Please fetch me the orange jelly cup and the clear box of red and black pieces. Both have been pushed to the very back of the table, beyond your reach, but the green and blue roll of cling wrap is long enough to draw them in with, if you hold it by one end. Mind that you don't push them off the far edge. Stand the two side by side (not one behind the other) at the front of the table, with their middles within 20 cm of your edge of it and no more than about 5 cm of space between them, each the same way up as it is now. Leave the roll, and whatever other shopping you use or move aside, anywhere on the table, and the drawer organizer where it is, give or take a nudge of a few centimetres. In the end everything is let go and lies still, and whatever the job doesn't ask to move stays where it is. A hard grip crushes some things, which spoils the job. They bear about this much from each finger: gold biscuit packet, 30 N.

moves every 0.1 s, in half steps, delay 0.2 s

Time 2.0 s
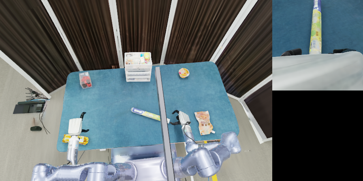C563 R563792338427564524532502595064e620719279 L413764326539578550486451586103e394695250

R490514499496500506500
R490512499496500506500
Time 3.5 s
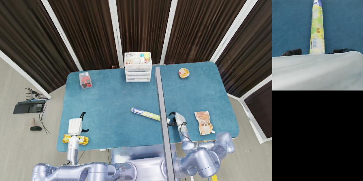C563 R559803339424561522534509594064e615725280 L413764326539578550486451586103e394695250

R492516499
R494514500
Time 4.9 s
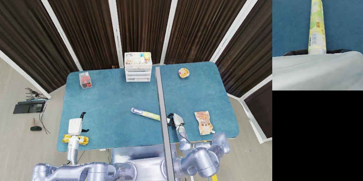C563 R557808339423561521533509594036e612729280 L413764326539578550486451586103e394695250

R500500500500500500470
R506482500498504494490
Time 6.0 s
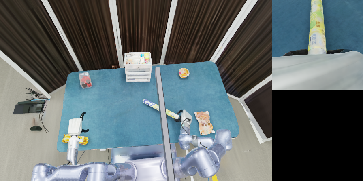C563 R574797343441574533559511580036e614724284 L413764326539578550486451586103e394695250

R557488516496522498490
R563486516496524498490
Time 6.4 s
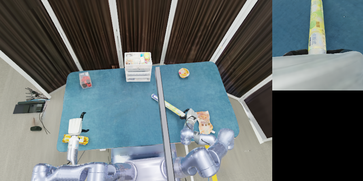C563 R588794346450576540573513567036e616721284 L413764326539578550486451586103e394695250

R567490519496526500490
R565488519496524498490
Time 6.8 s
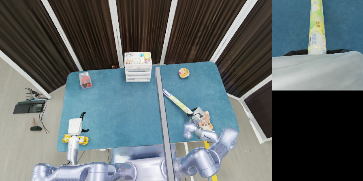C563 R599793349457578546583514554036e618718284 L413764326539578550486451586103e394695250

R565490521498524500490
R561492522500524502490
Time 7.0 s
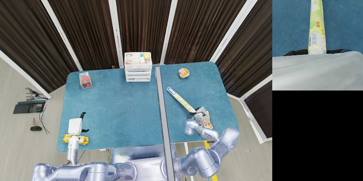C563 R606792351461579548587514547036e618717285 L413764326539578550486451586103e394695250

R562494524500524502490
R562494526500522502490
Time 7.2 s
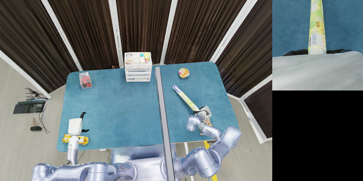C563 R613791353466579551591515538036e618716286 L413764326539578550486451586103e394695250

R558498530502522504490
R552504532504522504490
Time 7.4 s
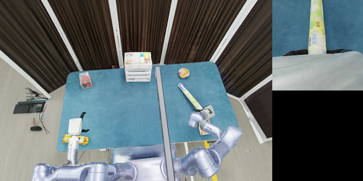C563 R620791355470579553594515530036e618715287 L413764326539578550486451586103e394695250

R542504529504518502490
R527506522504514504490
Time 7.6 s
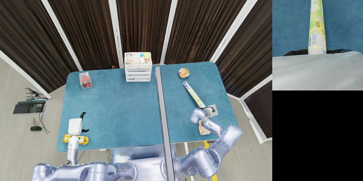C563 R627791357474579556596516522036e618714288 L413764326539578550486451586103e394695250

R515510521506510504490
R509514521506508502490
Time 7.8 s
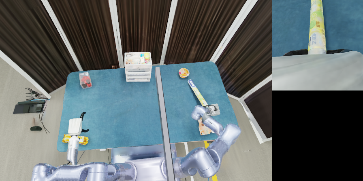C563 R632792360478578559597517515036e616715290 L413764326539578550486451586103e394695250

R505512520506506502490
R503508516506504502490
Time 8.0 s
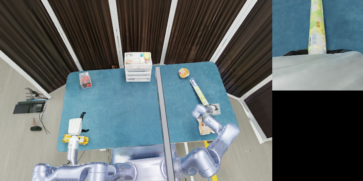C563 R633793361479577560598517513036e616715290 L413764326539578550486451586103e394695250

R503508514506502502490
R501508514506502502490
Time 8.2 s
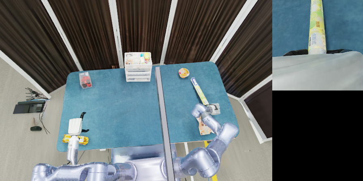C563 R634794363480576562598517511036e614716291 L413764326539578550486451586103e394695250

R503506514506504502490
R503506514504504500490
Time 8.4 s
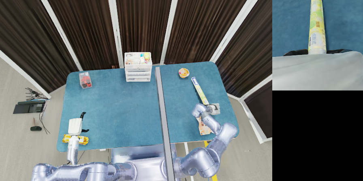C563 R635796364480575563598518510036e614717291 L413764326539578550486451586103e394695250

R501504512
R495500508
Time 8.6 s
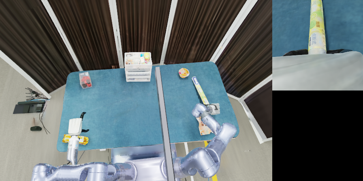C563 R636797365481574565598518508036e613718292 L413764326539578550486451586103e394695250

R496498504
R496498504
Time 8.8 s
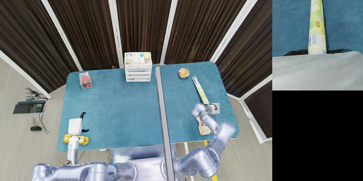C563 R636797365481573565598518508036e612718292 L413764326539578550486451586103e394695250

R498498504
R498498504
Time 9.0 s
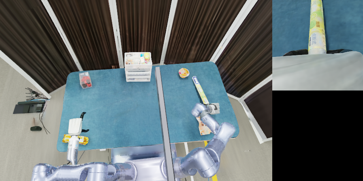C563 R635797365481573565598518509036e612718292 L413764326539578550486451586103e394695250

hold
hold
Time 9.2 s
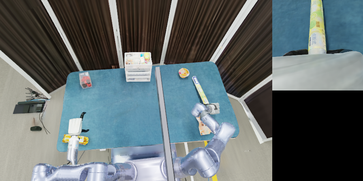C563 R635797366481573565598518509036e612718292 L413764326539578550486451586103e394695250

hold
R496500526500502502490 L500500500500500500462
R491502549 L500500500500500500462
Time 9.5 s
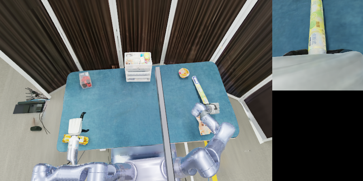C563 R635797366481573565598518509036e612718293 L413764326539578550486451586103e394695250

R471502566500500502490 L500500500500500500488
R463502568
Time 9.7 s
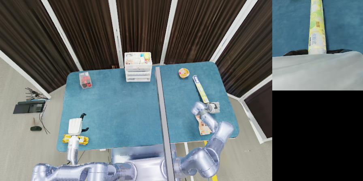C563 R636797369482573565598518507036e609718295 L413764326539578550486451586072e394695250

R468500554
R467502544
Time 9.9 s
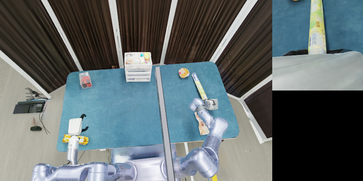C563 R633797377482574565598518507036e602718302 L413764326539578550486451586065e394695250

R465502542
R457502535502496502490
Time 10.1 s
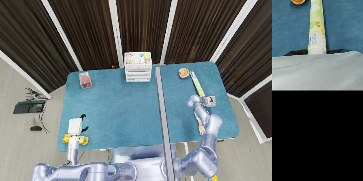C563 R631797380482574565598518507036e598718305 L413764326539578550486451586065e394695250

R458502523502492500490
R481502517500486496490
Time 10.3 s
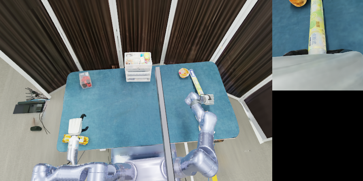C563 R627797385481573565598518508036e592718308 L413764326539578550486451586065e394695250

R493500520501480492490
R494502522503474492490
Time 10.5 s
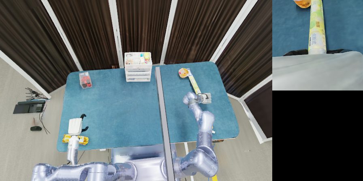C563 R624797387479573565598517512036e590719308 L413764326539578550486451586065e394695250

R494502524503470492490
R492502524502468494490
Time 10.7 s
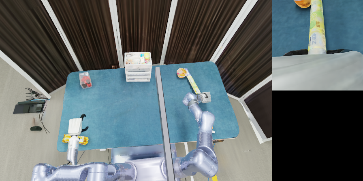C563 R623797389476573563597514521036e592719307 L413764326539578550486451586065e394695250

R488500523502466494490
R481500521502466494490
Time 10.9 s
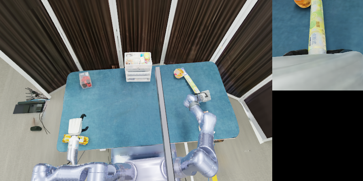C563 R622797392470573561594512532036e595719306 L413764326539578550486451586065e394695250

R477500518502464494490
R467502514504464494490
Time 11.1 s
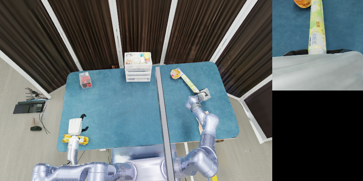C563 R620797394465574558590509543036e598719304 L413764326539578550486451586065e394695250

R463502507504464494490
R458502497502464496490
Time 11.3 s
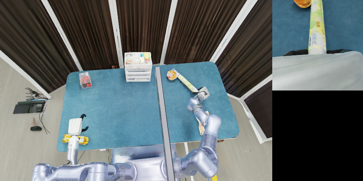C563 R618797395460573555585507552036e600719303 L413764326539578550486451586065e394695250

R456500493500468496490
R455502485500470496490
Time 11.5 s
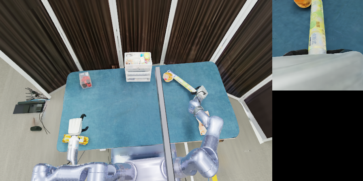C563 R613797396454573551578505563036e603719301 L413764326539578550486451586065e394695250

R451502481502470498490
R452504473502472498490
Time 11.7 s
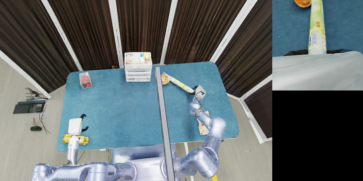C563 R608797395450574546570504571036e606719298 L413764326539578550486451586065e394695250

R456502469500474498490
R456502465500474498490
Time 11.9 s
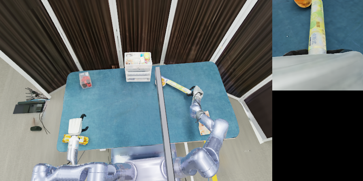C563 R602797393445573540561502580036e609718295 L413764326539578550486451586065e394695250

R457502461500476498490
R457504455500476498490
